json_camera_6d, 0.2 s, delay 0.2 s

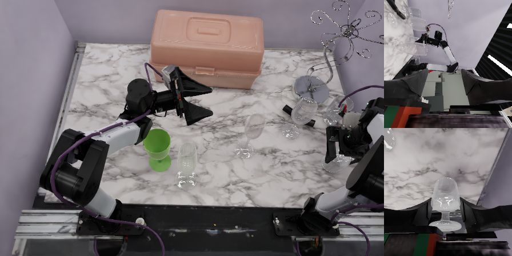R 494 103 957, -1 35 94, 100 8 -2, 68. L 42 -75 788, 97 -23 8, -8 -60 -79, 91. Camera 936, 3 -49 -87
{"right": {"position": [0.494, 0.103, 0.957], "rotation": [0.084, -0.934, 0.346, 0.996, 0.080, -0.024], "gripper": 0.068}, "left": {"position": [0.042, -0.075, 0.788], "rotation": [-0.235, -0.762, 0.603, -0.079, -0.603, -0.794], "gripper": 0.091}}

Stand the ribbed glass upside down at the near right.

{"right": {"position": [0.486, 0.124, 0.958], "rotation": [0.083, -0.908, 0.411, 0.996, 0.085, -0.015], "gripper": 0.028}, "left": {"position": [0.042, -0.075, 0.788], "rotation": [-0.235, -0.762, 0.603, -0.079, -0.603, -0.794], "gripper": 0.091}}
